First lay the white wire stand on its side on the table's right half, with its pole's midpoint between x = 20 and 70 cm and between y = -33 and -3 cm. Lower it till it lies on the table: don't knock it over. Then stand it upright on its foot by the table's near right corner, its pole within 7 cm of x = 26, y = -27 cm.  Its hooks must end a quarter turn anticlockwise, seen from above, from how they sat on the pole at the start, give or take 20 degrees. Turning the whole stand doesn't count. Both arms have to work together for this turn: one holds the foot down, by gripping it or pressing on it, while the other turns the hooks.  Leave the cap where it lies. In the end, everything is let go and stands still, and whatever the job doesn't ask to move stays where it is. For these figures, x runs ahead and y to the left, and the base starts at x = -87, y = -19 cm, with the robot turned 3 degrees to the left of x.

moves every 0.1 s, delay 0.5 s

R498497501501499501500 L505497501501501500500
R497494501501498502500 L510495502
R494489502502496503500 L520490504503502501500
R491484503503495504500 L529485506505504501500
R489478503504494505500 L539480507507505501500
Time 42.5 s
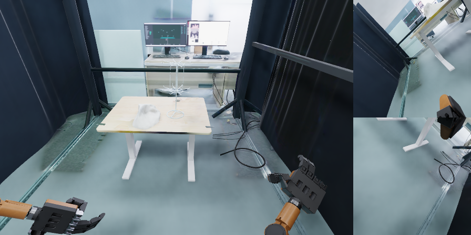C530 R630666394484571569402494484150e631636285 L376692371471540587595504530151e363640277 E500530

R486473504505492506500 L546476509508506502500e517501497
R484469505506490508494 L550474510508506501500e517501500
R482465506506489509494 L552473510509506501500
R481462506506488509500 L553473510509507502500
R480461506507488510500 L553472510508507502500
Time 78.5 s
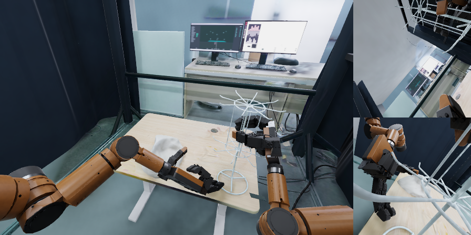C529 R557591390411513544454477414060e636620317 L520624390539474588592514464151e408608323 E500530

R498495501500500500519 L507501498
R498493501500499500517 L513503497
R498489499500498501522 L518505497
R497486499500497502517 L522506497
R498486496500494503515 L519508500e512487502
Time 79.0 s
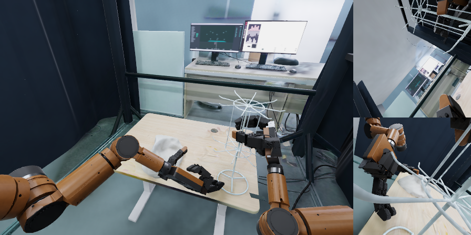C529 R557590390411513544454477414068e636620318 L520624390539474588592514464151e409607323 E500530

R500485494499492504510 L515509503e510486503
R502486492499491505507 L510508502
R503487490500489506500 L507507499
R503492491500489506500 L504507498
R504496492499491506500 L502507498
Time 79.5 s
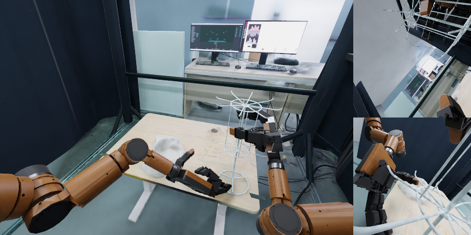C529 R555584389408510538460476411110e638619319 L530627389539474588592514464151e415604321 E500530

R504499495499493504500 L501505498
R503500496500495502500e513501491 L501504498e496497504
R501500498e506503492 L500502499e496497505
hold
hold
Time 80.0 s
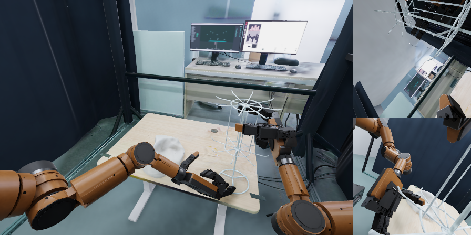C529 R556578384402499519482471406117e648617318 L533631389539473588592514463151e418601322 E500530

hold
hold
R501499502500501500492 L500501500
R501499505500501500492
R500500506500502500482 L500501500
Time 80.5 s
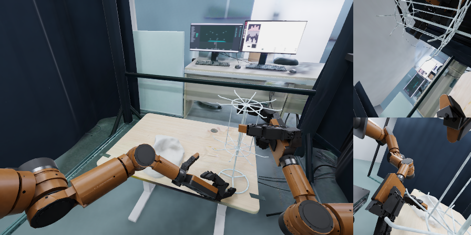C529 R557578383401498515487471405117e652617316 L534632388539473588592514463151e417601322 E500530

R500501507500502500483 L500502500
R500501505500501500485
R501500503500500500485e498504496
R500500501500498500490e505502495 Le497496505
R501500500500496501492 Le496496506
R502500499500488501500
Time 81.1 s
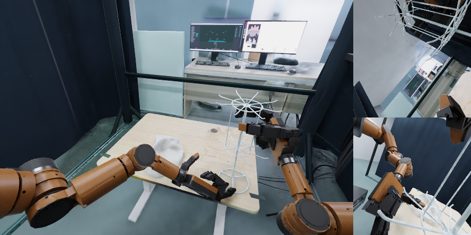C529 R557579386402498517484471406090e651617316 L534632389539473588592514463151e417600323 E500530

R503501498500482500500
R506501499500481499500
R506501499500480500500
R506501500501480500500e532469498 L500501500
R505501501501480499500e524470501
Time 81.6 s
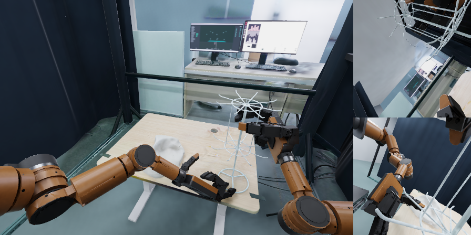C529 R557578386400496506495471405067e657613315 L534632389539473588592514463150e416600324 E500530

R506501502501480498500
R505501502501480498500
R505501502501480499500 Le497496505
R505501502502480499500 Le497496505
R504501503502480499500 L499501500
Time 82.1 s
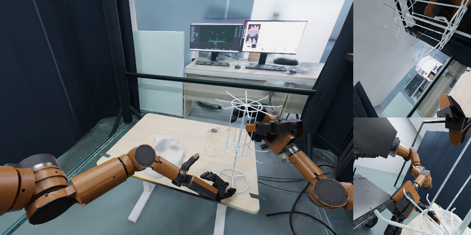C529 R559578384408493461539471413067e676595317 L534632389539473588592514463150e416599324 E500530

R503501503502480499500
R501501502502486499500
R500500501501491499500
R500500500500495499500
Re499505499
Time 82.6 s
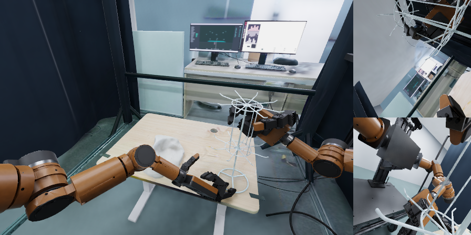C529 R562578384429492430569471434067e676583324 L534632388539473588592514463150e415599325 E500530

Re501506498
hold
hold
hold
hold
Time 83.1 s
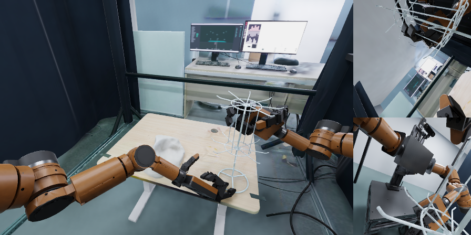C529 R562578384442494419579470446067e670579331 L534632389539473588592514464150e415599325 E500530

hold
R500500500500500500508
R501500500500500500508
R501500501501501500521
R502499501501502500520
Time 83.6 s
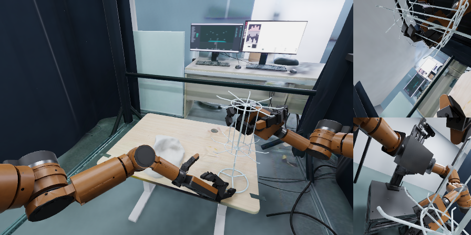C529 R562578384441494419578471445070e671580331 L534632389539473588592514463150e415599325 E500530

R504499502500506500529e510508489
R506499504500509500523e514510485
R507498502500515500519
R507499501501521499513
R503499497499522501505
R501500497498514501500
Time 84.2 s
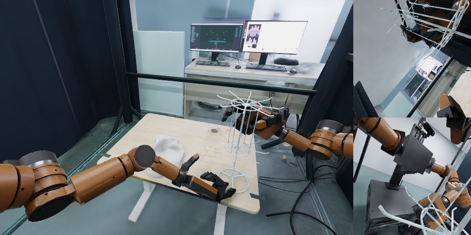C529 R563578385437495422575471441110e673582328 L533632389539473588592514464150e415599325 E500530

R500499496498513502500
R499499499500514500500
R499499497498514502500
R499500498500513501500
R498500498498517502500
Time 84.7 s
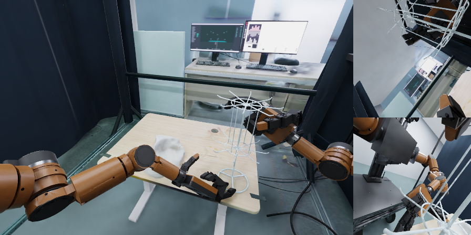C529 R565578385416496446552471420131e680592315 L534632388539473588592514463150e415599325 E500530

R495500498499526500500
R494500496499528502500
R493500497499527502500
R492499498499527502500
R491499498500527502500
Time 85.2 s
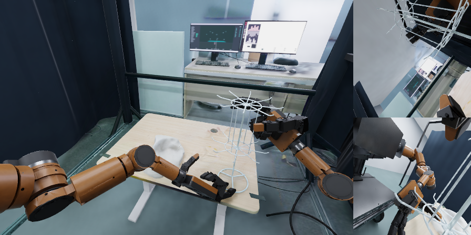C529 R563578385403499476524472407131e672609305 L534632389539473588592514464150e415599325 E500530

R490499499500527501500
R490499502500526500500
R491500504500525500500
R493500504500518500500
R494500504500511500500e474487517
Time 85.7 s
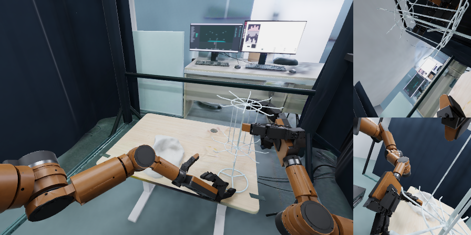C529 R561578384405498532470472409131e640628300 L533632389539473588592514464150e415599325 E500530

R498501503500505500500e490491515
R498499501
hold
hold
hold
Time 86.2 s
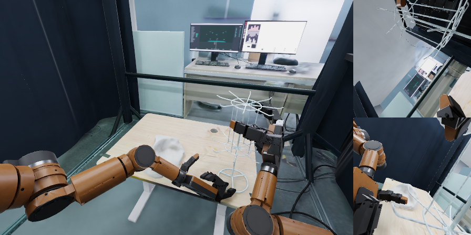C529 R557578386425497566437472428131e609629301 L533632389539473588592514464150e415599325 E500530

hold
R500501503499501500487
R498501506499502500487
R497501508499502499478
R498502510499502499479e499492515
R499502507500501500483e502492516
R500499503501500499483
R501500501500499500486
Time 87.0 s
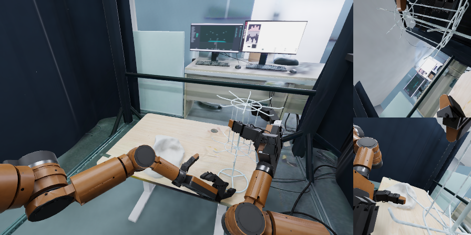C529 R556578387426498567436472429117e607626306 L533632389539473588592514464150e415599325 E500530

R500500500500498500489
R501500499500491500495
R501500497500485501500e539505505
R503501496500482501500e549503505 Le498496504
R502501496500479500500 Le498495504
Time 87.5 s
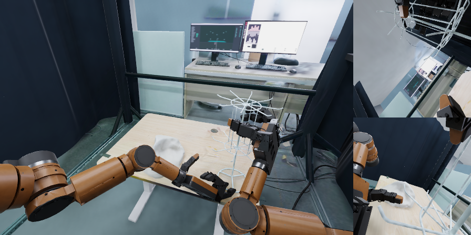C529 R556579390427499568435472429071e609624310 L533632389539473588592514464150e415599325 E500530

R504501497500479500500
R505501497500479500500
R505501497500479500500
R505501498500479500500
R505501498499480500500
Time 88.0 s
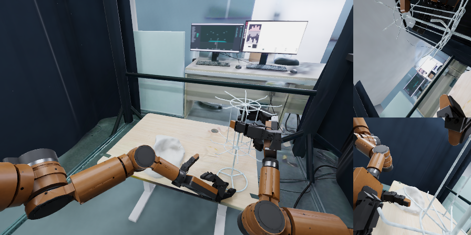C529 R555579389410497543459471413064e627625311 L534632388539473588592514463150e415598325 E500530

R506501498500480499500
R506501498500479499500
R506501500500480499500
R505501500501480499500e528469504
R506502501501480499500
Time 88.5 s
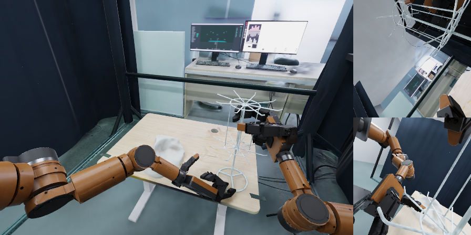C529 R556578387400495502500470405064e657617311 L534632388539473588592514464150e415598326 E500530

R506501502500480499500
R505501501501480498500
R505501502502480499500
R504501502502480499500
R503501502502480498500
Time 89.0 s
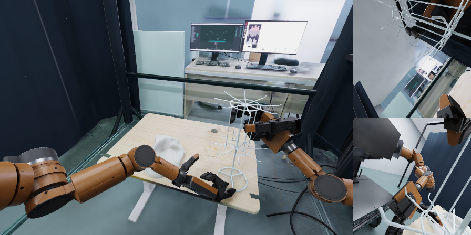C529 R559578385409493460541470414064e675599315 L534632388539473588592514463150e415598326 E500530

R503501502502480499500
R502501502502485499500
R501501502501490499500
R500500501500496500500e492504504 Le499496503
Re499506499 Le499496503
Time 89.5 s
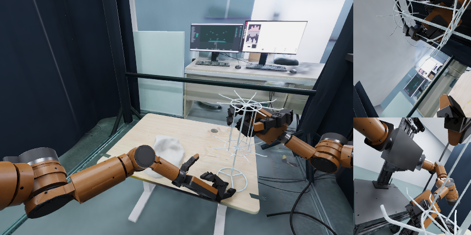C529 R561578384434492426573470438064e675584326 L534632389539473588592514464149e414598326 E500530

hold
hold
hold
R500500499500500500510
R500500499500500500510
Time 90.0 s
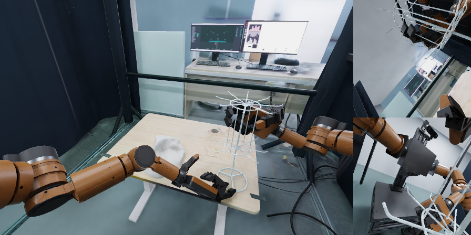C529 R562579385446493416582470450064e667581333 L534632388539473588592514463150e414597326 E500530

R501500501500501500523
R502499501501503500521
R504499502501509500529
R505499504501514499523e522511478
R506499501500519499519e527517469
R507498499500523500513
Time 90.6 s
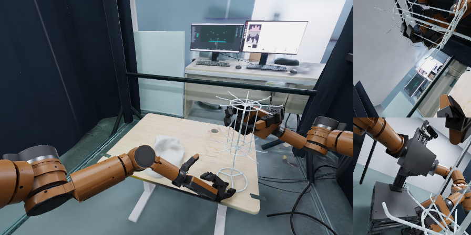C529 R562579385446493416581470450088e669582331 L534633388539473588592514463150e414597327 E500530

R502499496499522501505
R500499496498514501500
R499499496498513502500
R499500498500513500500
R498498496498513502500
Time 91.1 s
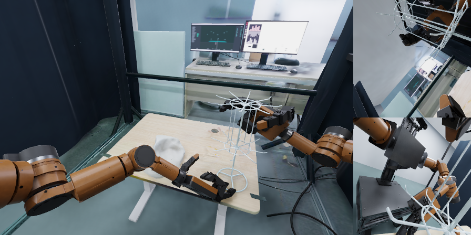C529 R564578387422498437561471426130e677589321 L534632389539473588592514463150e414597327 E500530

R498500497499513501500
R498500496498518502500
R494500497500526500500
R493499496499528502500
R491499495499526503500
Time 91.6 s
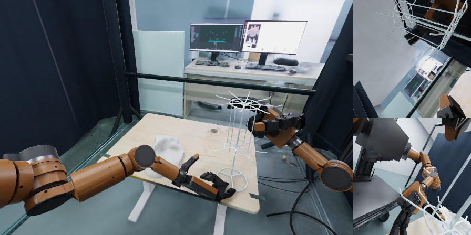C529 R563578385406498465534472410131e673609305 L533632389539473588592514464150e414597327 E500530

R490499496499526502500
R490499498499527501500
R490499499500527501500
R489499501501526500500
R489499504500525500500e439487520
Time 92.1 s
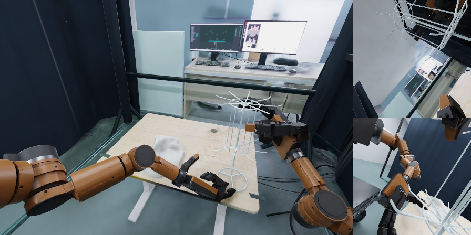C529 R561578385401498510491472404131e650627295 L533632389539473588592514464150e414597327 E500530

R492499504500517500500e460485524
R492497503501510499500
R497500503500505500500
hold
hold
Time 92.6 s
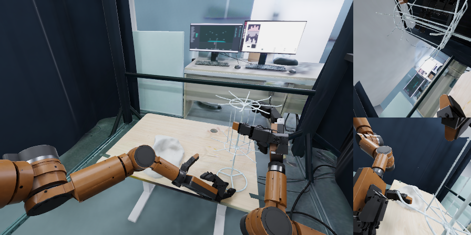C529 R557579386420498560443472423131e615632295 L533632389539473588592514464150e414597327 E500530

hold
R499501503499502499488
R498501506499503499488
R497501509500504500480
R498502512500505500481e492487521
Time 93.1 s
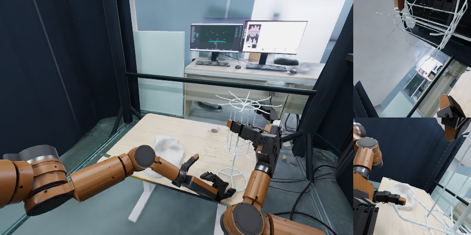C529 R555578387426498567436473429126e603627301 L533632389539473588592514464150e414597327 E500530

R499501508500503500482e499489522
R500499504500501499482
R501500502500500499487
R500500500500499500490
R500500499500492501495e521502508
R500500498500486501500e537505510
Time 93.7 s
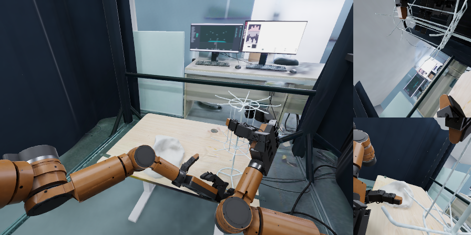C529 R554579391431498572431472433085e601625305 L533632389539473588592514464150e414597327 E500530

R501501497500482500500
R503501496500479500500
R504501496500479500500
R504501496500479500500
R505501496500479500500
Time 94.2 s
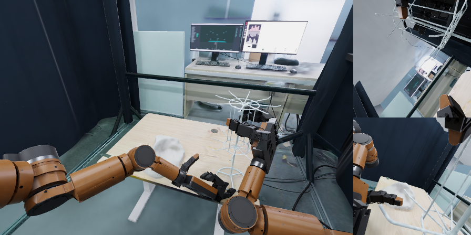C529 R554579391423498564439472426067e610625308 L533632389539473588592514464150e414597327 E500530

R505501497499479500500
R505501498499479500500
R506501498500479500500
R506501498500479499500
R506501499500480499500
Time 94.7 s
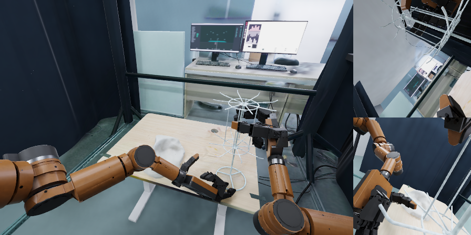C529 R555579388403497526476472407067e639624309 L533633389539473588592514464150e414597327 E500530

R506502500500480499500
R506502500500479499500
R506501501501480499500
R506501501501480498500
R505502501501480498500
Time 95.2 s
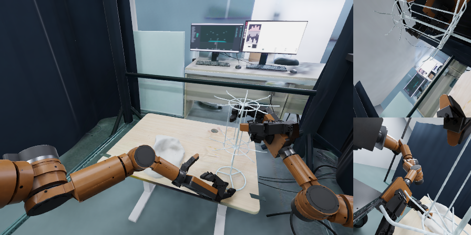C529 R557578386402495483518470406067e666611311 L533633389539473588592514464150e414597327 E500530

R505502502502480499500
R504501502502479499500
R504502502502480498500
R504501503501480499500
R503501503501480499500
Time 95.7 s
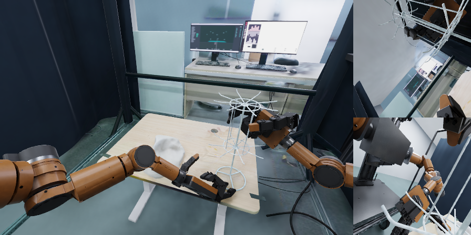C529 R559578385418493443556470423067e676592319 L534632389539473588592514464149e414597327 E500530

R501501502501485499500
R499501502501490500500e476506512
R499501501501496500500e488507505
hold
hold
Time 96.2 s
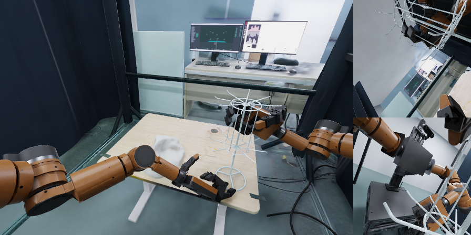C529 R562579386448492415583471452067e668581333 L533632389539473588592514464149e414597327 E500530

hold
hold
R500500500500500500505
R500500500500500500505
R501500500500500500511
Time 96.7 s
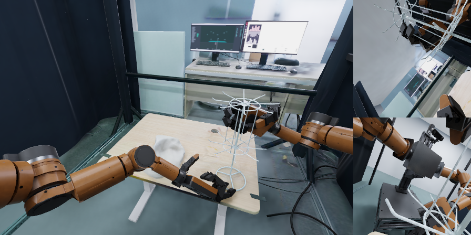C529 R562579386456494411586471459067e660581338 L533632389539473588592514464150e414597327 E500530

R501500500500500500509
R501500500500500500513
R501500500500500500512
R503500501500500500521 L500499500
R505499503500500500517 L500497500
R508500509500501500521 L497490499
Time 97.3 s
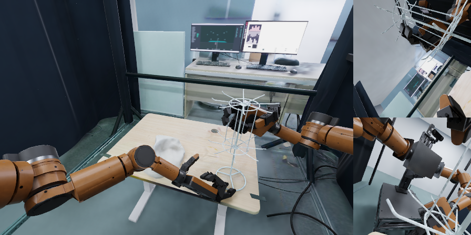C529 R562579386456493411586471459084e660581338 L533632389539473588592514464150e414597327 E500530

R511501514500502500516 L495485497
R517501521500506500512 L486485492
R522502528500509500507 L477486486
R527502526500511500500 L470488482
R529502523500513500500 L467489480
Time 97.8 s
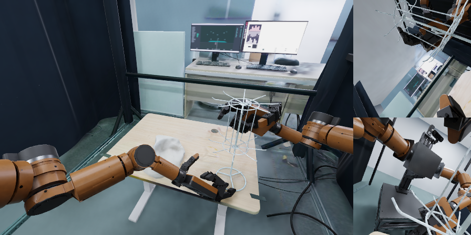C529 R565578388455493411586471459121e660581338 L533631388539474588592514464151e411597328 E500530

R524502516500511500500 L474492485
R517501509500508500500 L482495490
R509500504500504500500 L491497495
R502500501 L498499499
hold
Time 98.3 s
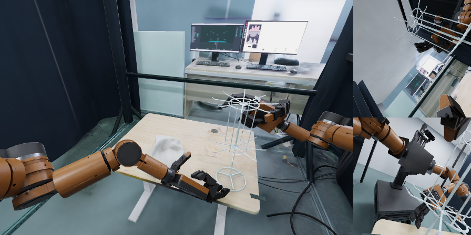C529 R577579402440493421577471444133e662581336 L520623380539474589592514464151e399600332 E500530

hold
hold
hold
hold
hold
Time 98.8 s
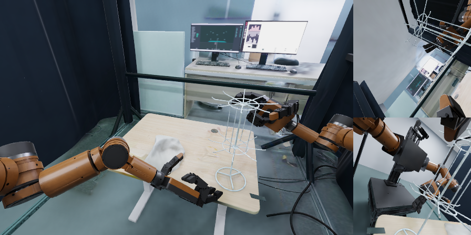C529 R581579404434493425573471438133e667581333 L515621377539474588592514464151e391601334 E500530

hold
hold
hold
hold
hold
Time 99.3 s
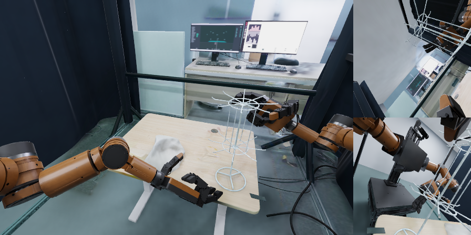C529 R581579404434493425573471438133e667581333 L515621377539474588592514464151e391601334 E500530

hold
hold
